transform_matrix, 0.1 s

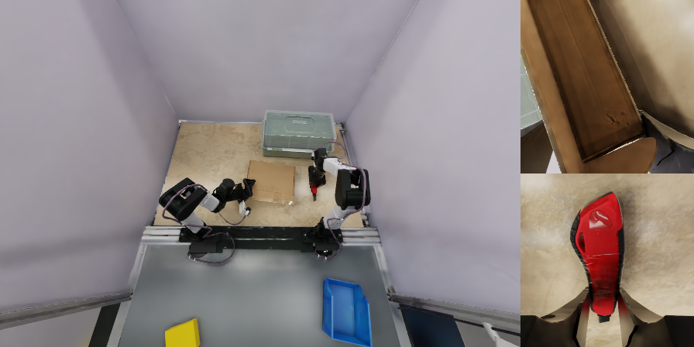R 278 -302 21, 12 -3 -99, -3 -100 3, 33. L 253 59 49, 34 -81 -47, -20 43 -88, 89. Camera -160 20 978, 47 -1 -88, 0 -100 2
right matrix: 0.992 -0.031 0.124 0.278 -0.027 -0.999 -0.031 -0.302 0.125 0.027 -0.992 0.021; gripper: 0.033
left matrix: -0.919 -0.202 0.339 0.253 -0.394 0.425 -0.815 0.059 0.021 -0.882 -0.470 0.049; gripper: 0.089

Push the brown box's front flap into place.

right matrix: 0.997 -0.065 0.048 0.254 -0.065 -0.998 -0.002 -0.296 0.048 -0.001 -0.999 0.014; gripper: 0.000
left matrix: -0.916 -0.184 0.357 0.258 -0.401 0.407 -0.821 0.055 0.006 -0.895 -0.446 0.059; gripper: 0.090
